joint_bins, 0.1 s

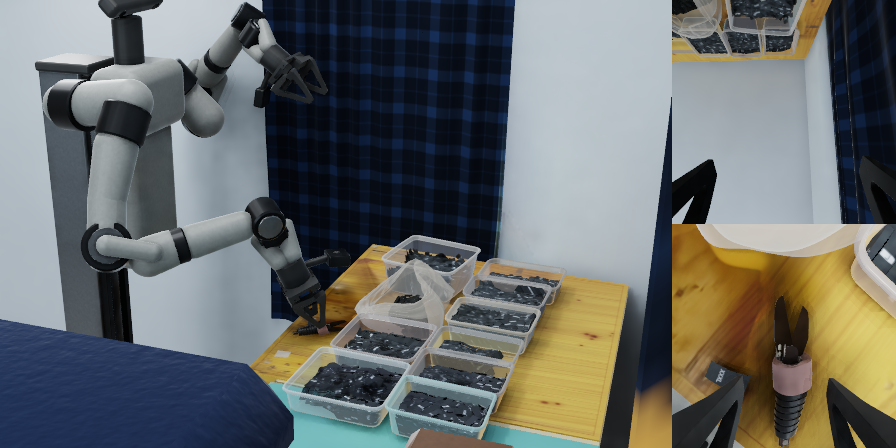R joints -5 32 -30 -124 39 77 13, 408 -68 36, 33 26 -91, 60 -80 -1, 53. L joints 51 71 127 -142 5 -68 -69, 277 262 397, 80 3 -60, -3 100 1, 89. Camera 1028 -1615 833, -33 88 -34, 94 35 0

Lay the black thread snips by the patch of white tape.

128 128 127 130 127 126 127 153 128 128 128 128 128 128 128 252
